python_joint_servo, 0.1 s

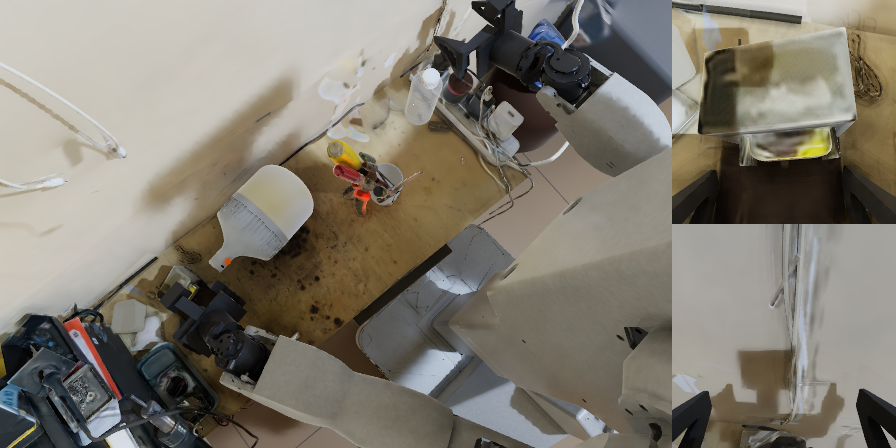R joints 30 -3 -3 125 -4 -27 0, 452 -249 178, 93 -1 -36, -2 -100 0, 89. L joints -18 -2 24 -105 -14 43 23, 446 408 13, 66 9 -75, 11 -99 -3, 76. Camera 241 255 970, 14 -14 -98, -70 -71 0
right.servo_j([0.522, -0.060, -0.046, 2.185, -0.076, -0.464, -0.008])
right.gripper.move(0.089)
left.servo_j([-0.306, -0.040, 0.415, -1.828, -0.236, 0.754, 0.402])
left.gripper.move(0.076)

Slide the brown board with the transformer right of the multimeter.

right.gripper.move(0.090)
left.servo_j([-0.395, -0.042, 0.420, -1.896, -0.223, 0.720, 0.437])
left.gripper.move(0.065)
